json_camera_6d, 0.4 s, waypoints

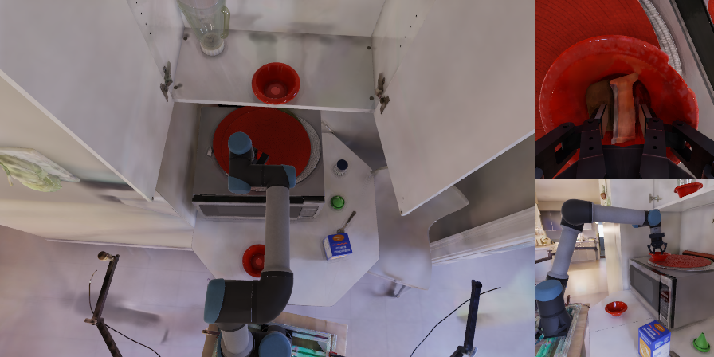R -76 -42 1352, 6 26 96, -49 85 -20, 36. Camera 1596, 0 -36 -93
{"arm": {"position": [-0.076, -0.042, 1.352], "rotation": [0.871, 0.459, -0.177, -0.489, 0.849, -0.202], "gripper": 0.036}}

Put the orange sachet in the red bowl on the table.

{"arm": {"position": [-0.076, -0.038, 1.361], "rotation": [0.871, 0.458, -0.177, -0.488, 0.849, -0.204], "gripper": 0.036}}
